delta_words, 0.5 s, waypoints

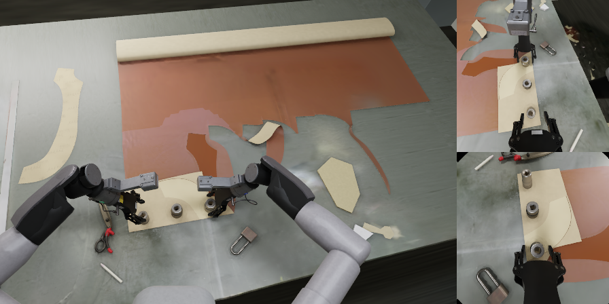R 60 1151 478, -50 86 -4, -8 0 100, 63. L -163 1076 416, 46 89 6, 14 -1 -99, 56. Camera 1191, 9 85 51, 99 -10 0

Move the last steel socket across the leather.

R right 14 up 78 near 14 cw 2 open 7 L right 1 tipaway 0 open 1
